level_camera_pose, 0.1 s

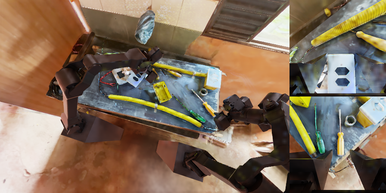R 369 571 126, -22 92 33, 83 0 55, 46. L -20 615 387, -2 90 43, 77 29 -57, 70. Camera 645, 0 94 34, 100 0 0
R592643282478592533583500555046 L495654347498590543577529443070

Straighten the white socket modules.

L495652347494588547571537441029
